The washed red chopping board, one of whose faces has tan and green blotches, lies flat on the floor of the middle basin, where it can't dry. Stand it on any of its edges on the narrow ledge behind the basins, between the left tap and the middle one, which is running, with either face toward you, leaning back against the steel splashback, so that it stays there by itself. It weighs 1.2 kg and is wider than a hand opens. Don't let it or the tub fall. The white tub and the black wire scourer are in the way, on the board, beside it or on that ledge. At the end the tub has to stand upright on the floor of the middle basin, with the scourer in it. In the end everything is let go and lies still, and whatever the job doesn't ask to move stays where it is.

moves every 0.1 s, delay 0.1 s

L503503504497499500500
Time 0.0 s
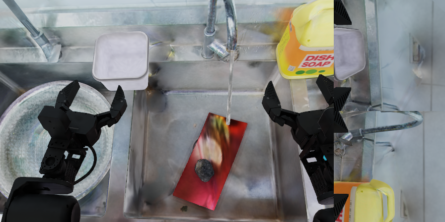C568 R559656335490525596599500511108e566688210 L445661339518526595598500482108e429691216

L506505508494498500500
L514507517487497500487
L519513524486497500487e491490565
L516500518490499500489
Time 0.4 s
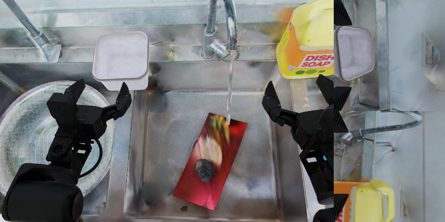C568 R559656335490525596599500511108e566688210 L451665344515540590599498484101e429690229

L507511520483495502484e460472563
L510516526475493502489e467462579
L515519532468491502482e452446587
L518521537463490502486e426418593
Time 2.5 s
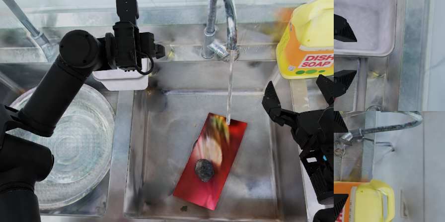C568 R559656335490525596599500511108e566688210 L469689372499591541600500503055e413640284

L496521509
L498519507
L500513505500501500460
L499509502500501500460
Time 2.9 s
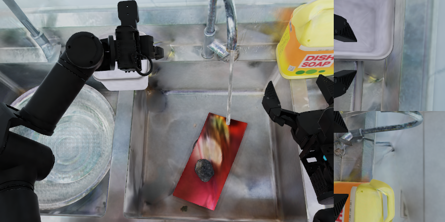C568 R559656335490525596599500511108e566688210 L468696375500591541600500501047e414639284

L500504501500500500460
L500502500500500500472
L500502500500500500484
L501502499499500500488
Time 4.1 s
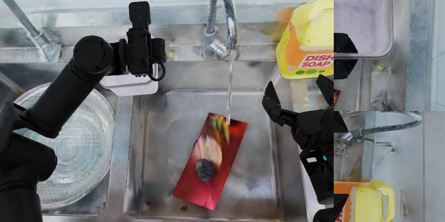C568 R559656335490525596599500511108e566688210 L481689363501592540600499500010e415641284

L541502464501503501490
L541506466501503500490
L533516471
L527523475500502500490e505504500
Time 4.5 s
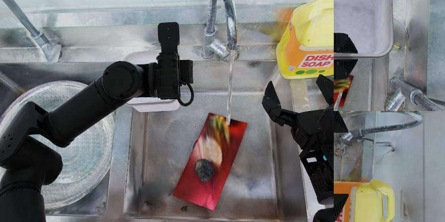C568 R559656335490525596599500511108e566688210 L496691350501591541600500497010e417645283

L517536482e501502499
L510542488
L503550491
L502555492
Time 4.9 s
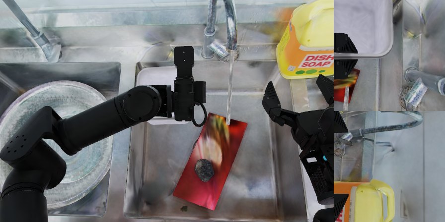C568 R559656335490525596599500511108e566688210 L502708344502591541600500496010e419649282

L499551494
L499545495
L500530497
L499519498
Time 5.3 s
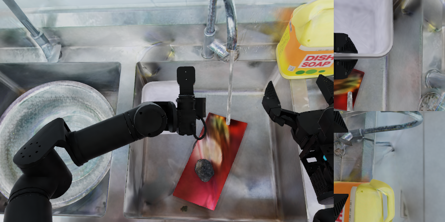C568 R559656335490525596599500511108e566688210 L502726342502591541600500496010e420655279

L500507501
L500502501
hold
hold
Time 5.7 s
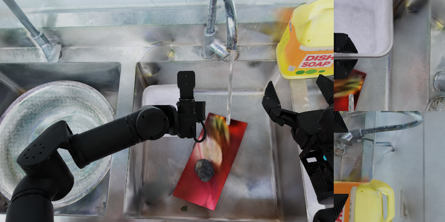C568 R559656335490525596599500511108e566688210 L502728342501591541600500496010e422657278

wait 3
L500504501500501501490
L500510500500501502490
L499523499499500506490
L499533498498500508490
L498539497498500509490
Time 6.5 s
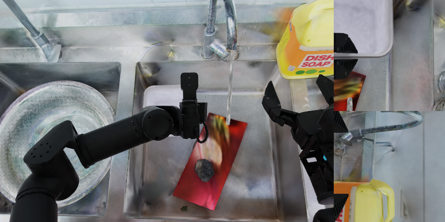C568 R559656335490525596599500511108e566688210 L502735343496591540600506496010e426658278

L496540498499500510490
L497534497499500508490
L498527497499500506490
L497521499499500503490
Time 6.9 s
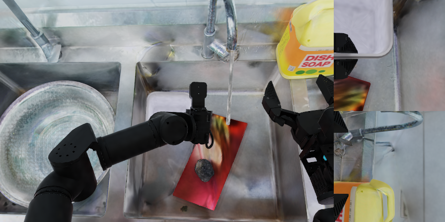C568 R559656335490525596599500511108e566688210 L501748342486591540598517496010e435661278

L498519498
L497515499
L499513498
L500507499500500501535
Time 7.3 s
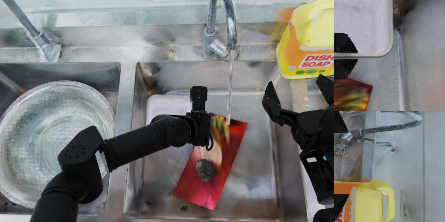C568 R559656335490525596599500511108e566688210 L501754342486591539598517495010e438662277

L499504499500500501535
L499501500500500501530
L499501499500500500513
hold
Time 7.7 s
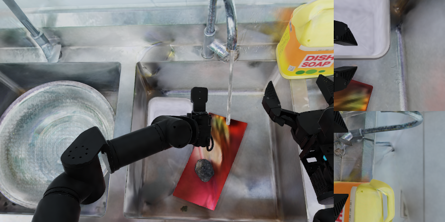C568 R559656335490525596599500511108e566688210 L501755342485591539598518496043e439662277

hold
L498501500
L499501500
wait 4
L501492496
L502483492
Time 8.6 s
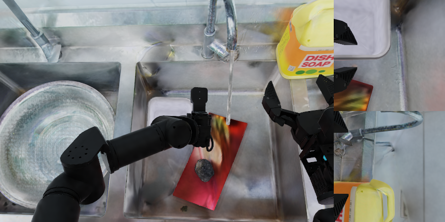C568 R559656335490525596599500511108e566688210 L501755342485591539598518495044e438662277

L508469487
L511459484
L515462472496497496514
L517470461492494494514
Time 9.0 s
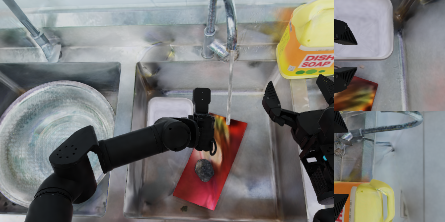C568 R559656335490525596599500511108e566688210 L503741333484592536598518497047e433662276

L518485452490492493527
L518496449489491493520
L517514447489490493527
L516526448489490493519
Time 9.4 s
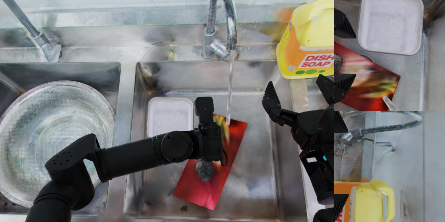C568 R559656335490525596599500511108e566688210 L508739316488597522599510507072e431666273

L514532452490493494520e502513488
L513530460491494495513e502508492
L507520476495496497510
L505513485497498498506
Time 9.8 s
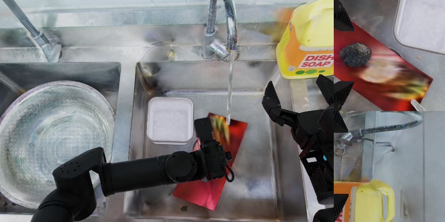C568 R559656335490525596599500511108e566688210 L513751298495600508598504517095e432671268

L502506493
L501502498e501496504
Le501495505
L501498502
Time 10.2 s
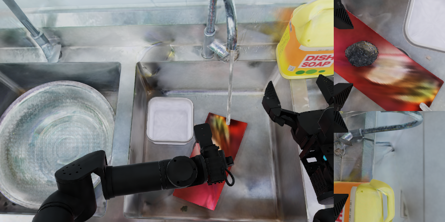C568 R559656335490525596599500511108e566688210 L513753296495600506598504518098e432672267

L502499500
L502499500
L502499500
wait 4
L499505500
L498510500
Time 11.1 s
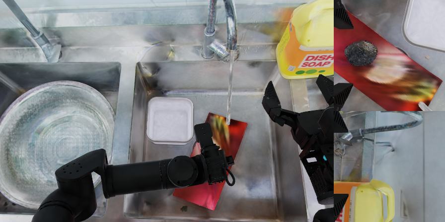C568 R559656335490525596599500511108e566688210 L514753296496600506598503518098e432671268

L496518500
L495524500e504499502
L494527500e504499502
L492526503
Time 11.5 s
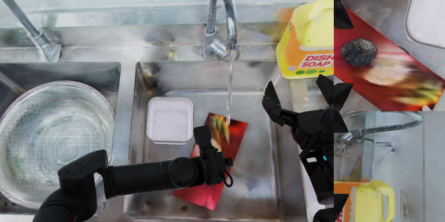C568 R559656335490525596599500511108e566688210 L513761296496600506598502518098e433672268

L494523501
L494522499
L496515499499500501460
L496510500500499501460
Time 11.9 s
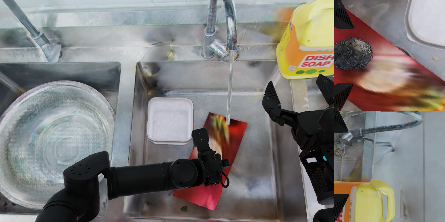C568 R559656335490525596599500511108e566688210 L512769297496600506598503518093e435673267

L498505500500500500460
L498503499500500500460
L497502500500500501473
L497502500500500501483
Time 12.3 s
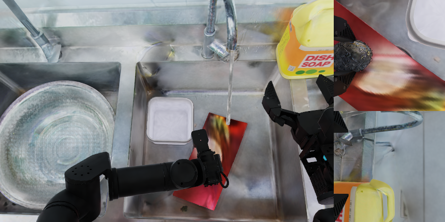C568 R559656335490525596599500511108e566688210 L512769297496600506598503518049e435673267

L497502500500500501488
L497502500500500501488
L497491501500503501488
L497480502500506501490
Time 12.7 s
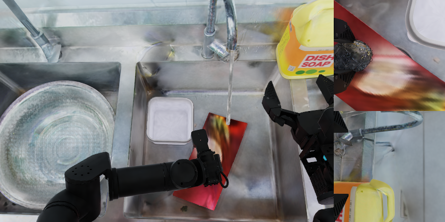C568 R559656335490525596599500511108e566688210 L511769297495600506598504517047e435672267

L498462506501511500490
L498450508502515499490
L498445510503516499490
L497445510502516500490
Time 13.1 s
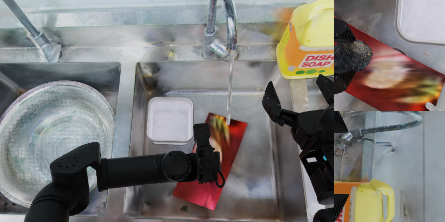C568 R559656335490525596599500511108e566688210 L509755298495600508600505500046e429666272

L494452514502517500490e484464523
L490457521503517500490e484460523
L480469528503518501490
L477478532503519500490
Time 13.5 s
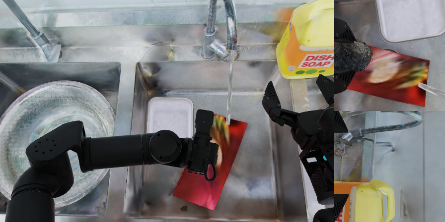C568 R559656335490525596599500511108e566688210 L505736304498599511596505472046e422652281

L468490540503519501490
L465497545503519502490
L461500548503519502490
L461500548503519502490
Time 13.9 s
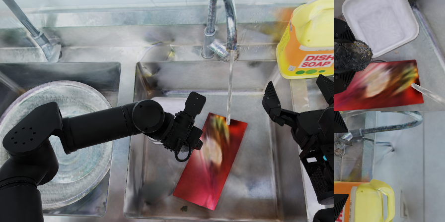C568 R559656335490525596599500511108e566688210 L493734320502599515583507445046e418641285

L463500544502517502490
L469499538502515502490
L481499525501510501490
L488499515501506500490
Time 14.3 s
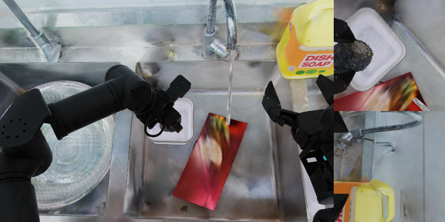C568 R559656335490525596599500511108e566688210 L481735335503599517569510428046e418634287

L495499506
L498499502
hold
hold
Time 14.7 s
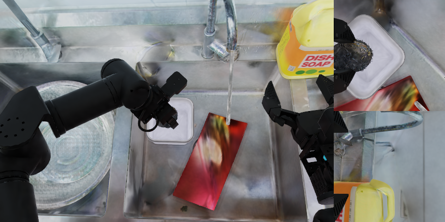C568 R559656335490525596599500511108e566688210 L480735337504598517567510427046e419633287

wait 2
L501507501
L502515502
L501528503
L501536505
L500540505
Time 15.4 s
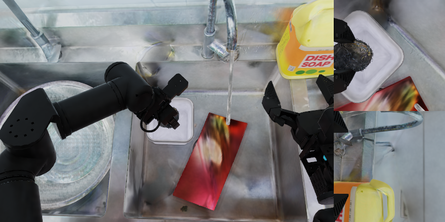C568 R559656335490525596599500511108e566688210 L481744339504598518567510426046e422637287

L500540504
L499540505
L499541505e526526494
L499537505e526525492
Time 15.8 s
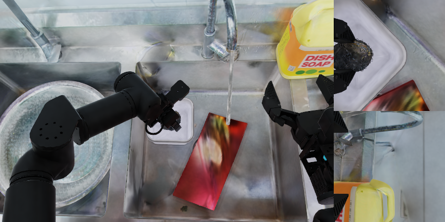C568 R559656335490525596599500511108e566688210 L481758341504598518566510426046e430644286

L501533502
L501522503499499500517
L498514501499499501517
L498506502500499501514
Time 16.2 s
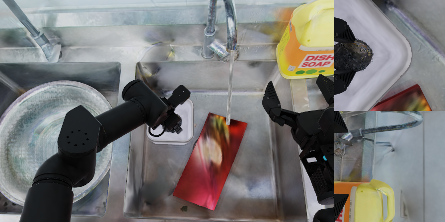C568 R559656335490525596599500511108e566688210 L482769343504599517567510426056e439651284

L498503500500500500506
hold
hold
hold
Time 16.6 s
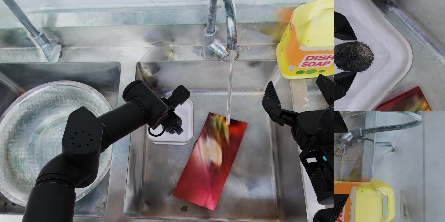C568 R559656335490525596599500511108e566688210 L481769343504599517567510426062e438650284

hold
L499489497501503501500
L499477496501506501500
L501457495501510501500
L502445493502513502500
L503448493502515502500
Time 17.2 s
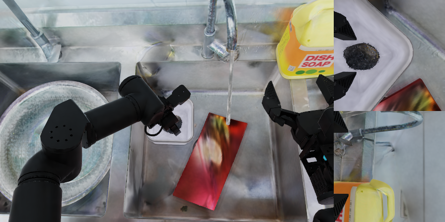C568 R559656335490525596599500511108e566688210 L480756340503598518557513419062e429643286

L504456492502516501500e477477502
L502469487503520503495e480482500
L505477482503525503495
L507486474503533505487
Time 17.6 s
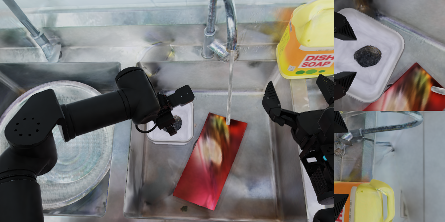C568 R559656335490525596599500511108e566688210 L481742335505598520530518406059e421633288

L504492471504538506489
L504498467504540507484
L502501468504539507489
L503504469504539507484e500484502
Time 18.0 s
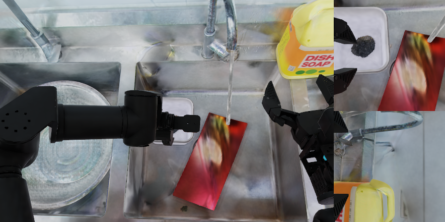C568 R559656335490525596599500511108e566688210 L483740324509597523474525407043e418624289

L503506471504539507488e503486502
L503511472503537507484
L502513477503535507489
L500517482503532506486
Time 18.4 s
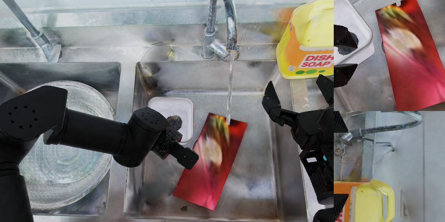C568 R559656335490525596599500511108e566688210 L485743315513596524432526431028e421619290

L499520485503530506490
L498525490504530506487e514509503
L499528494504529505490e512516502
L497531492502526505490
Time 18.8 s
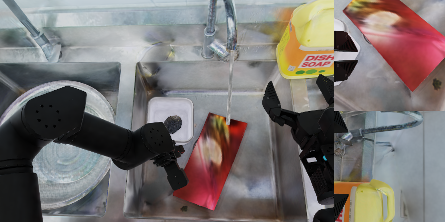C568 R559656335490525596599500511108e566688210 L486753309517596522406522476012e429619291

L499530494502526505494
L499521498502518504492
L498513499502510503500e495516498
L500506501501505501500e488513497
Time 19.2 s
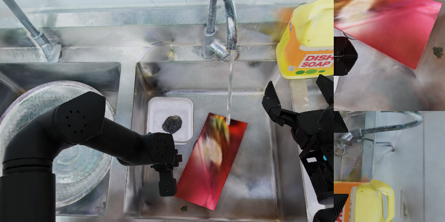C568 R559656335490525596599500511108e566688210 L485761307517596520402517502000e434624292

L501503499
L502499502
L501499502
L501499502
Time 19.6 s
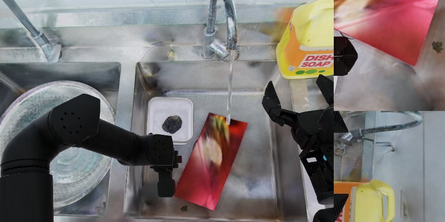C568 R559656335490525596599500511108e566688210 L485762307518596520402517504000e432627291

L501499502
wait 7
L500507500
L500515500
L502526497e498528494
L502532496e498536492
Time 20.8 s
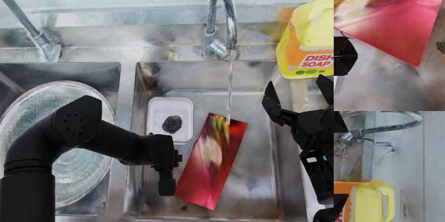C568 R559656335490525596599500511108e566688210 L486766308518596520402517505000e432630291

L514524491498499497500
L526513488497500496500
L534505486497501495500
L539503483497502494500e504519494
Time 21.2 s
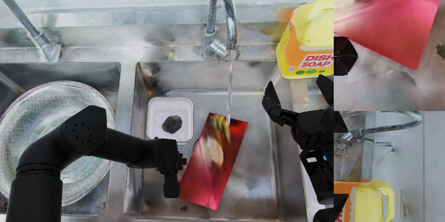C568 R559656335490525596599500511108e566688210 L491774306521596519402520504000e433640288

L539502483496502493500e501522492
L539503485495500493500
L538502489497500493500
L540501490498501492500
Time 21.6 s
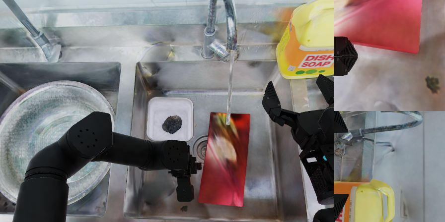C568 R559656335490525596599500511108e566688210 L506775301529595514404529504000e436646286

L540500491499501491500e504520490
L540499494499500490500e503523488
L540500496498499488500
L539500500499500487500
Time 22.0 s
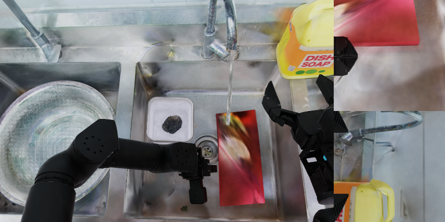C568 R559656335490525596599500511108e566688210 L521775299541590512409541504000e439653282

L539499502501499486500
L536499504503498485500e504522485
L527499502504498487500e497522485
L523497496502497488500
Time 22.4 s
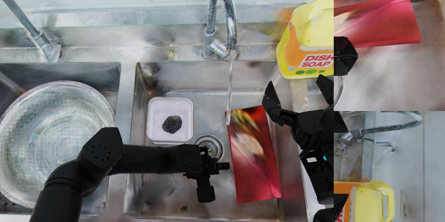C568 R559656335490525596599500511108e566688210 L534775302559579517419559504000e441660278

L517499494501498492500
L516501493499500496500
L513501493
L512499493e503508493
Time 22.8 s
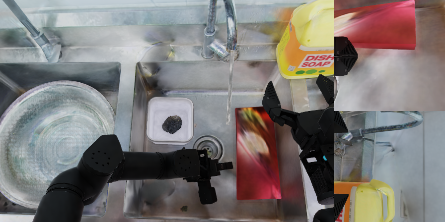C568 R559656335490525596599500511108e566688210 L536776303562576520422563503000e441664275

L511498492e501507494
L510497491
L510496492
L510496492
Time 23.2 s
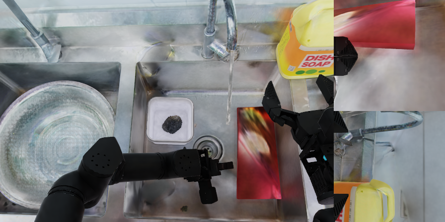C568 R559656335490525596599500511108e566688210 L537777303562576519422563503000e441665274

L510496492
L510496492
L510496492
L510496492
L510496492
L510496492
L510496492
L510496492
L510496492
L503490499499501498514
L495483506499501498506
L496482517501500498515
L498485524502499499511
L506489527503498500534
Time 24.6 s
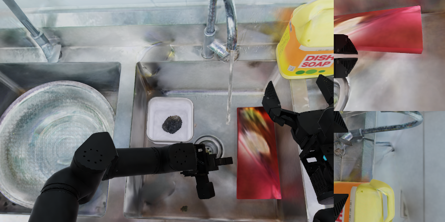C568 R559656335490525596599500511108e566688210 L535772307563575520423564503010e438663276

L512491534505497500529e515503498
L515498523503498500527e519508494
L512507512501497500514
L510510502500499500507
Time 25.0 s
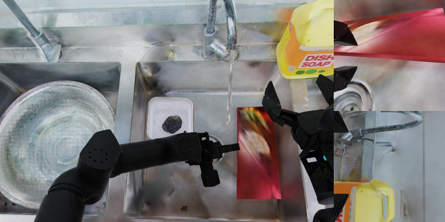C568 R559656335490525596599500511108e566688210 L539769318563574525423564503043e443663276

L510510498
L509507498
L510504497
L511501497
